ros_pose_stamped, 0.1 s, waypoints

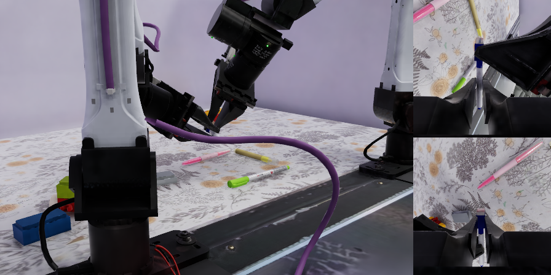R 224 -11 91, 63 11 -77, -44 -77 -47, 12. L 190 27 88, 9 -89 -44, -24 -45 86, 9. Camera -381 498 258, 75 -62 -24, -63 -77 0
right_pose: {position: {x: 0.2242, y: -0.0106, z: 0.0913}, orientation: {x: -0.891, y: 0.301, z: -0.300, w: 0.161}}
right_gripper: {position: 0.0123}
left_pose: {position: {x: 0.1902, y: 0.0272, z: 0.0882}, orientation: {x: 0.844, y: -0.081, z: 0.101, w: 0.520}}
left_gripper: {position: 0.0095}

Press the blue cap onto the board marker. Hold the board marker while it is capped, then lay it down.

right_pose: {position: {x: 0.2242, y: -0.0098, z: 0.0921}, orientation: {x: -0.890, y: 0.302, z: -0.300, w: 0.163}}
right_gripper: {position: 0.0000}
left_pose: {position: {x: 0.1918, y: 0.0264, z: 0.0894}, orientation: {x: 0.843, y: -0.081, z: 0.102, w: 0.522}}
left_gripper: {position: 0.0355}
